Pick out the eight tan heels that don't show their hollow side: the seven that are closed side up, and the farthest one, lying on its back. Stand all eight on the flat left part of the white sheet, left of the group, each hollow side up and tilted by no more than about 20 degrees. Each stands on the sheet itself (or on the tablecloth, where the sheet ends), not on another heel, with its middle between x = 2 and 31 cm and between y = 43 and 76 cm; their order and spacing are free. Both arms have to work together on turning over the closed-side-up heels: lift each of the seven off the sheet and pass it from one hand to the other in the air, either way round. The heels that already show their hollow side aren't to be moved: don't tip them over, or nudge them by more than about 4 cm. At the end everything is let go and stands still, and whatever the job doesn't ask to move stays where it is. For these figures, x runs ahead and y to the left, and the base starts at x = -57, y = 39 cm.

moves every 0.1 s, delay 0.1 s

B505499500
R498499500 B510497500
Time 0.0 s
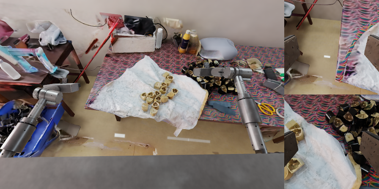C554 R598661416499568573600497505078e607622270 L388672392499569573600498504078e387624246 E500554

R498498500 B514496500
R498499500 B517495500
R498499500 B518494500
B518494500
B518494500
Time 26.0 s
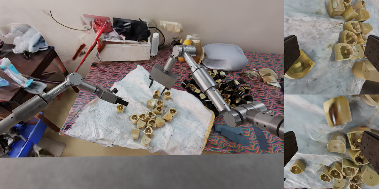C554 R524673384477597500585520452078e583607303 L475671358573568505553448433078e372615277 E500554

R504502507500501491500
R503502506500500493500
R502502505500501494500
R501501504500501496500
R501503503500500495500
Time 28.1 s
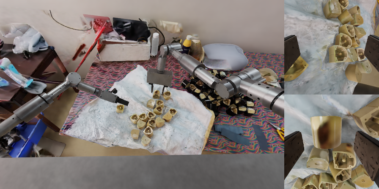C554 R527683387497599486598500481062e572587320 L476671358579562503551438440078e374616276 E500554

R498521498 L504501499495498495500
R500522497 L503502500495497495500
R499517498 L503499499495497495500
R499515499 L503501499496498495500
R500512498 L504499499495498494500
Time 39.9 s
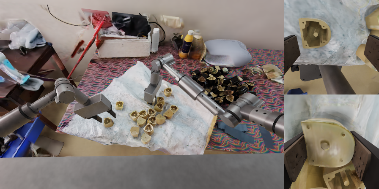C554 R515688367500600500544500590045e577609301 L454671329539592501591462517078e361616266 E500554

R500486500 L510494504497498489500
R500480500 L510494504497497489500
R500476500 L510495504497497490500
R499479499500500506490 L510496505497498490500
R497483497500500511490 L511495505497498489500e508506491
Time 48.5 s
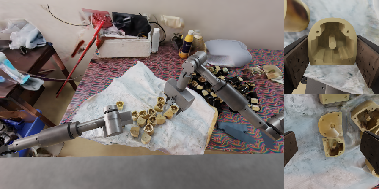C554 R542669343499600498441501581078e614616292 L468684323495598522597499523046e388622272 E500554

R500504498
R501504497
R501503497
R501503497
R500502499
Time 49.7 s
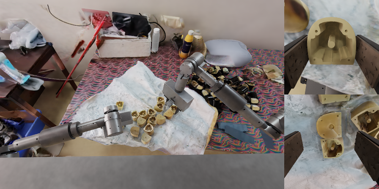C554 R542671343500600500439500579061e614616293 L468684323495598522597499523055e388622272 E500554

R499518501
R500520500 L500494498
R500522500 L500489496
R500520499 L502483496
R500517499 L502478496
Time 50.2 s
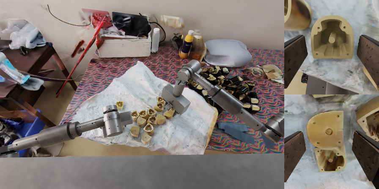C554 R541681344500600500439500579058e614617290 L468682321495598521597500523060e388622271 E500554

R500514500 L502483498499501496519
R500511500 L502489501499502493519
R500507500500501500460 L500491504499502491500
R500503500500501500460 L501492504498502489500
R500501500500500500460 L501493505498502488500
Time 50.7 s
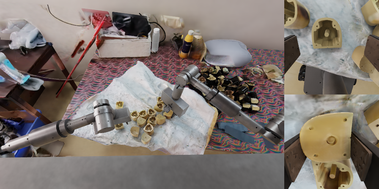C554 R542687344500600500439500579046e613618289 L469673321507598520597489520078e384622270 E500554

R500501500500500500460 L502494506499503488500
R500494500500500500460 L502494506499503489500
R500486500 L502495507499502489500e486501486
R501480500 L503495507499502488500e486501485
R500476500 L503495506499503488500
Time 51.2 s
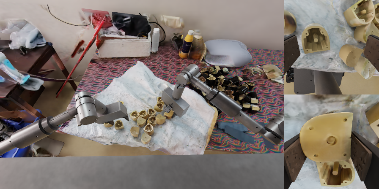C554 R542684343500600499439501579046e614618289 L471670325530594517593468515078e375622264 E500554

R496478500499502504490 L502495508499503488500
R492481500497503509490 L502496508499502488500
R488484500496504513490 L503496508500502489500
R484486500495505515490 L504495508500503489500
R482489500495505516490 L503496508500503488500
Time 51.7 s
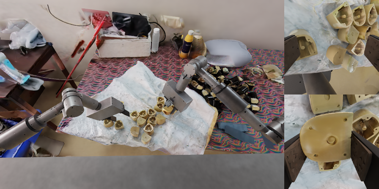C554 R537673344485599495444496582046e615618289 L473666328551585514584447509078e367620259 E500554

R480491500495506516490 L503496508500502488500
R480492499494506516490 L503495508500502488500
R479493499494505516490 L504495508500502488500
R479494500495505515490 L504495508500502488500
R478494499495505516490 L504496508500502488500
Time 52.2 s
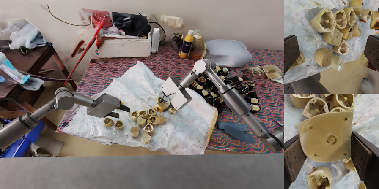C554 R526667344456589488454489588046e614621282 L476664333570570512570429505078e363619256 E500554

R479494499494505516490 L504495508500502488500
R479494499494505516490 L504495508500502488500
R479493500495506516490 L504495508500502488500e507504497
R479494499494506516490 L505494508500502488500e509505497
R479494499494505516490 L506493507500502488500
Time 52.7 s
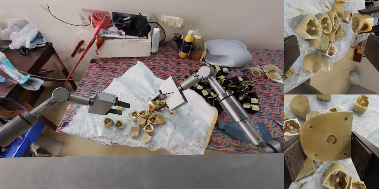C554 R515664343430570485467487593046e609624274 L477661337584553509553415501078e363620254 E500554

R478493499495505516490 L504494507500502488500
R479492500495505516490 L505493507499501488500
R479492500494505516490 L505493507500501488500
R481492500494506516490 L506492507500502487500
R483491499494506516490 L506492506500502487500
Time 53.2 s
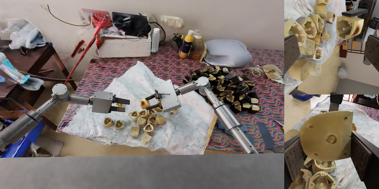C554 R503659343411544487480489597046e601626267 L480658340594532506532405499078e369622255 E500554

R485492499494505516490 L507490506500502488500
R487492500495505517490 L507489507500501488500
R489491500495506516490 L507488506500501487500
R490491500494505516490 L507488504500502487500
R492491500495504514490 L506488503500502490500
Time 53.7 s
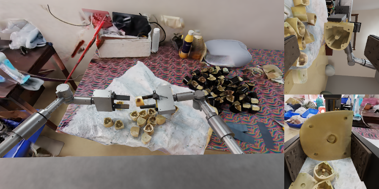C554 R496655343401514494493495600046e592627261 L483653343600509503509400497078e377624258 E500554

R493492500496504511490 L506490502500501492500
R496496500498502506490 L503495501500500495500
hold
hold
hold
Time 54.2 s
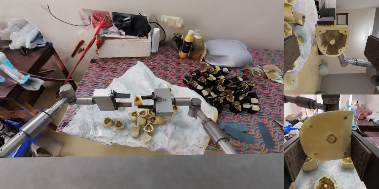C554 R494653342400501498498500600046e588627259 L484650344600500501500400497078e381625261 E500554

hold
L508500500497502497486
L516499499495503494486
L519498499497502497495
L518498500
L514499500
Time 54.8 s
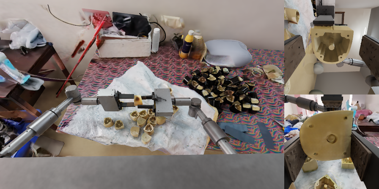C554 R494653342400500498498500600046e588627259 L490650344600494499494400502065e385625264 E500554

L511499499
L506500499500500499460
L503500500500500499460
L501500500500500500460
L500500500500500500460
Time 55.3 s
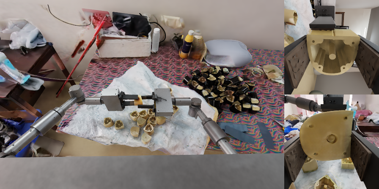C554 R494652343400500498498500600046e588627259 L494650344600494499494400501046e387625265 E500554

R501500500500500500533 L500500500500500500460
R502500500500500500533
R505500500500500500524 L495501500
R509501500 L490502500
R510501500498499496500 L488503500500501505490
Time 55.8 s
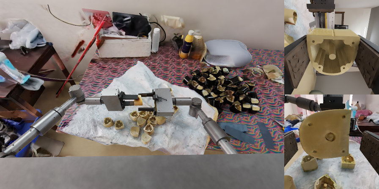C554 R495652343400500497497500600078e589627259 L493650344600494499494400501046e386625265 E500554

R511501500497499493500 L487503500501503510490
R511502500496499490500 L486504500502504514490
R510502500495498488500 L487505500502504517490
R511502499495498488500 L488506500503504518490
R511502499495498488500 L487507500503505518490
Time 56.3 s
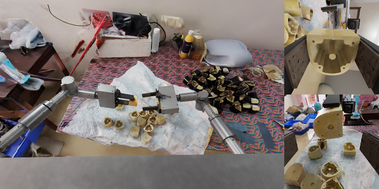C554 R501653343401516494495508600078e594627260 L486651344598517493517401500046e377622268 E500554

R511503500495499487500 L487507499502505517490
R511502500495499487500 L488506500503505517490e489491516
R511502499495499488500 L488507500503505518490e492491517
R511503500495499488500 L489507500502505518490
R511503500495499487500 L489507500502505517490
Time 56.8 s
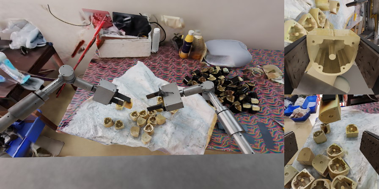C554 R507655342408538490497520598078e601627263 L480655343586549486549413495046e369616276 E500554

R510502500495500487500 L489508500503505517490
R511502500495500488500 L490509500503505517490
R511503499495500488500 L490509500503505517490
R511503499495501487500 L490509500503505518490
R510503499495501487500 L491509500503505518490
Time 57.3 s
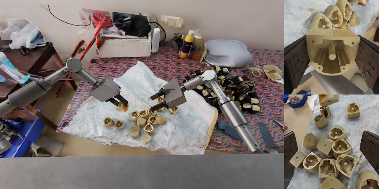C554 R513656342420558484504531595078e605625270 L474660342564575481574434487046e367609288 E500554

R510503500496500487500 L492509500502505517490
R511503500496500487500 L493510501502505517490
R511503499495501487500 L494510501503505517490
R510504499495502488500 L494510501503505517490
R510504499496501488500 L495510500502505517490
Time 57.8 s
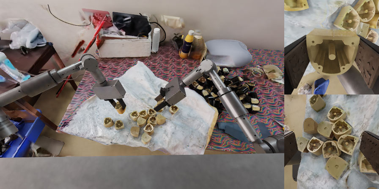C554 R518658341436574479514538592078e606623278 L470666342534592479590462478046e374603301 E500554

R510504499496501487500 L496510500502505518490
R510504499496502487500 L497511500502505518490e533493515
R510504499496502487500 L498511501502505517490e535495511
R509505499496501487500 L500511500502505514490
R509505499497501487500 L501511500502504511490
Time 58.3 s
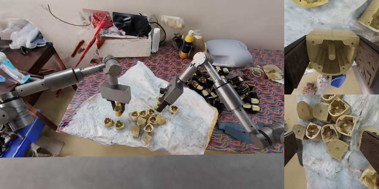C554 R523660340455586475526539588078e605620286 L467672342500598480595493469046e389598309 E500554

R509506498497502487500 L500515500501502506490
R507506499497502488500 L501516500
R504503499498501493500 L501511500
R504504498498501492500 L500509500
R505507498497501490500 L500510500
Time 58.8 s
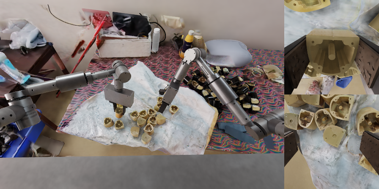C554 R527662340473592472536537585078e602617293 L467679342492598481594501467046e396598310 E500554

R503504499498500493500 L500508499
R503504499499501493500 L500506500
R503505498499501492500 L500505500
R502505498498501492500 L500505500
R501504499499501495500 L500503500
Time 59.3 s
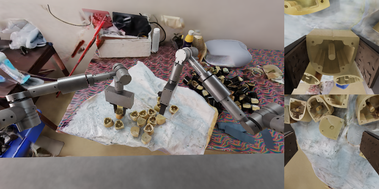C554 R529665339487594469543534583078e598615296 L467682342492598481594501467046e396599309 E500554

R501503499499500496500 L500503500
R501504498499500495500 L500505500
R501505498499501494500 L501506500
R501504499499501496500 L501504500
hold
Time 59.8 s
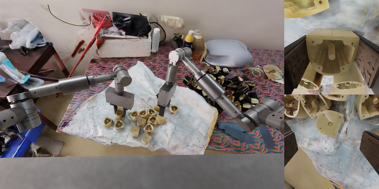C554 R530668338495594467547531582078e594613299 L467684342492598481594501466046e397599309 E500554

hold
hold
hold
R499507497500501499481 L500500500500500500514
R499513494500502498481 L500501501500500500513
R499517492500502498494 L500501501500500500508
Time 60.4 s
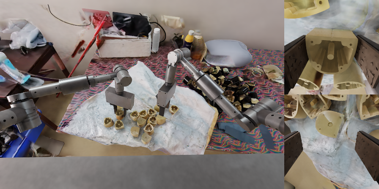C554 R529669337497594467549530582063e594614298 L467685342492598481594501466056e397599309 E500554

R499519492500502497500
R500520493 L501494501
R500520493 L501488501
R500518493 L501483503
R500516494 L502478505
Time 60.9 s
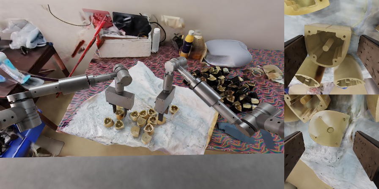C554 R529679334499595467552528581060e593616295 L467682342491598481594502466060e397599309 E500554

R500514496 L501484504498497497518
R500511496 L501491502496494494518
R499506498500500501460 L501493501495492492505
R500503499500500501460 L500494500494491491500
R501501500500500500460 L500495501494490490500
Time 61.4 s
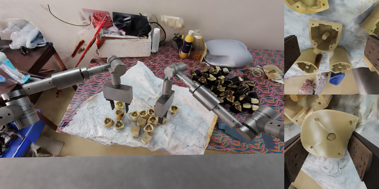C554 R529684332498594467552529581046e593617292 L468675343502597475596491475078e393598310 E500554

R500501500500499500460 L501495501493490490500
R500494500500499500460 L501494501493491490500
R500486500 L502494501494491490500
R501481500 L501494501493490490500
R500477501 L501494502493490490500
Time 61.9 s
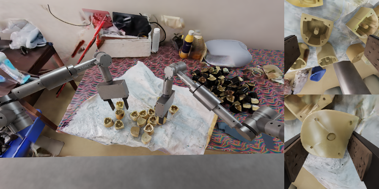C554 R529682331499594466551529581046e594617292 L469671343526590466595470494078e385601306 E500554

R496478502500502505490 L501494503493491490500
R493479503501503510490 L501495502493491490500
R488483506501504513490 L502495503494490490500e493511486
R484488508501505516490 L502495502493490490500e494512485
R482490508501505517490 L502494502493490490500
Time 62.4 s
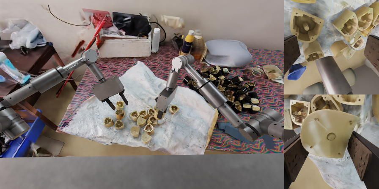C554 R525670333482593468550537579046e596618291 L470668345549579463587453516078e380605300 E500554

R482491508500505517490 L503494503494491490500
R481493509501505518490 L502495503493491489500
R480494509501505518490 L502495502493490489500
R481494507500505517490 L503495502493490490500
R480494508501505517490 L503495503493491490500
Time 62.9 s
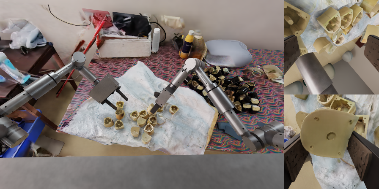C554 R514665338450582473542551575046e598621283 L471664346570562465571440537078e377610293 E500554

R480494509501505517490 L503494503493491490500
R480495508500505517490 L503495502493490490500
R480495508500505517490 L503495502493490490500
R480494508501505517490 L503495502493491490500
R480493507501505517490 L503494502494491490500
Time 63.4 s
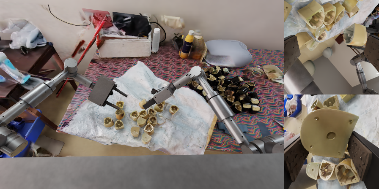C554 R503662343424561479530562573046e595624275 L473661348586542472551434556078e376615285 E500554

R480492507500505517490 L503494502494490490500
R481492506500505518490 L503495502493490490500
R484492505501505518490 L503495502493491490500
R487493504500505517490 L505492502493491490500
R487492503500505517490 L506489502493490490500
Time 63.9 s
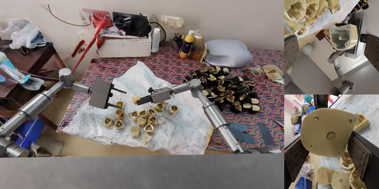C554 R493657346406533488514568572046e588625268 L475657349596522484526434571078e378620276 E500554

R489491503500505517490 L506489502493490489500
R490490502500505517490 L506489501493491489500
R492492501500505515490 L505491500494492492500
R494492501500504512490 L504493500496493493500
R497496500500502506490 L502496500498497496500
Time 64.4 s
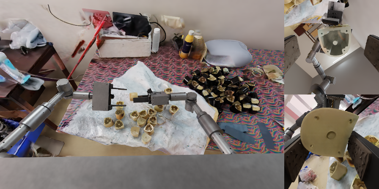C554 R488652347400504497500570571046e582625265 L478651350600503500502440580078e382624266 E500554

hold
hold
hold
hold
L506499502497501500486
L512497504495502499486
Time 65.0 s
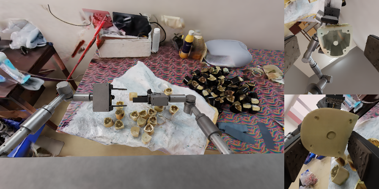C554 R488652347400500498499571571046e581625264 L479651350600501501500442582073e383625265 E500554

L516497502497502499496
L518499500
L514500500
L511500500
L506500500500500500460
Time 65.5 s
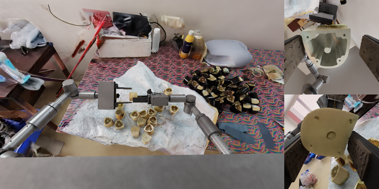C554 R488652347400500498499571571046e581625264 L486649351600499500500445584066e386624268 E500554

L503500500500500500460
L501501500500499500460
L500501500500500500460
R501500500500500500533 L500500500500500500460
R501500500500500500533
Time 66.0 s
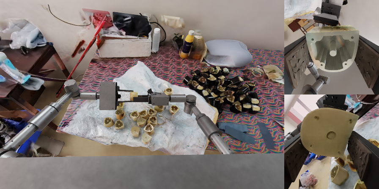C554 R488652348400500498499571571050e581625264 L487650351600500500500446584046e387624268 E500554

R506500499500500500523 L493502501
R511501499 L486502502
R512502496498500496500 L483502502501501505490
R511502494496500492500 L481503504501502510490
R509503492494501488500 L480506504501502514490
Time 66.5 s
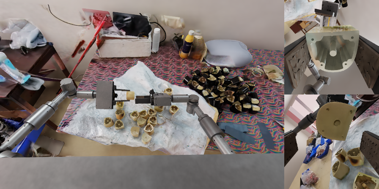C554 R492652346400504497501572569078e583626261 L481650352600504499503445584046e383623269 E500554

R507504490493501486500e513505484 L480507505501503517490
R505504488493501485500e513504486 L480507505501503518490
R503504487492502485500 L480508507502503518490
R502504488492503486500 L482508506502503518490
R501504488493502486500 L481508508502503518490e488490515
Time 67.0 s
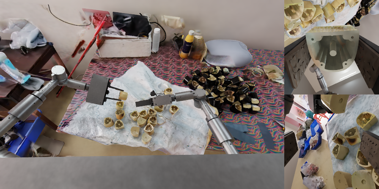C554 R494654340405530498523579557078e588627254 L471654355593536494524450583046e371619274 E500554

R500504489493503486500 L482508507502503518490e491490517
R499504489493504486500 L482508507501503518490
R499505488493504486500 L482509508501503517490
R499504488493504486500 L483509508502503517490
R499504489493505486500 L483510508502504518490
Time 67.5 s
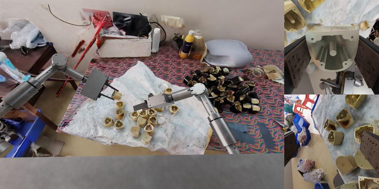C554 R495657334416555498548576543078e589628251 L461659358576565490544460581046e366612283 E500554

R498504489494505486500 L483510508501504518490
R498504489494505486500 L485510508501503518490
R498504490494506486500 L485511508502503518490
R497504490495507486500 L486512507502503517490
R496504489495507486500 L486513507501503517490
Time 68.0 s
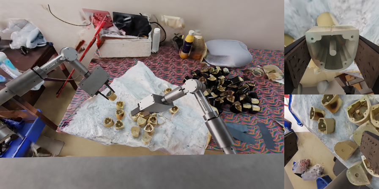C554 R494659328434575498572564527078e585627252 L453665362549586488560477577046e367604295 E500554

R497504489495506486500 L487515507501504518490
R497505490496506486500e493498514 L489515507501504518490
R496505491496507486500e493498515 L493517505501503515490e521497512
R496505490497507486500 L496518503501502512490e520501507
R497505491497508486500 L499519500500501506490
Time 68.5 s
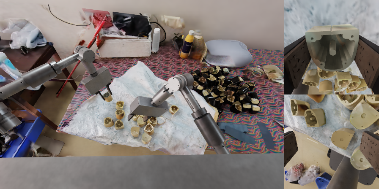C554 R492661322456590499589544512078e579626257 L446674365519597487568496573046e374600304 E500554

R497505492497508487500 L500519499
R497503495499504492500e498498515 L501511500
R497504495499504491500e499497518 L501509499
R499507494499506488500 L500511500
R498503496500504492500 L500507500
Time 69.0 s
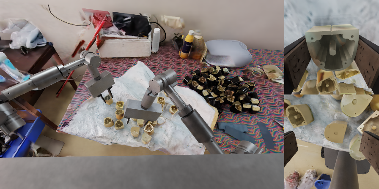C554 R491665318477597499597523498078e573624264 L446681365516598486569499573046e378601304 E500554

R498503497500503493500 L500504499
R499505497499504492500e496496517 L500505499
R499505497499504493500e499496518 L500505500
R499504499500503494500 L500504500
R499504499500503495500 L500504499
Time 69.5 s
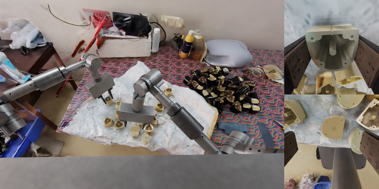C554 R490667316490600499599510491078e569621270 L446683366516598486568499573046e379601304 E500554

R499504499500503495500 L501505499
R500505499500503494500e497495515 L501506499
R500503500500502496500e502496516 L500504500
hold
hold
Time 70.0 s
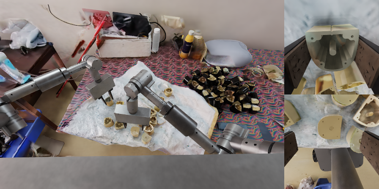C554 R490669315499600500599501487078e566619274 L446685365516598486569499573046e379602304 E500554

hold
hold
R500508500500501500481 L500500500500500500514
R500516501500502500481 L500501500500500500513
R500520500500503499494 L499501500500500500508
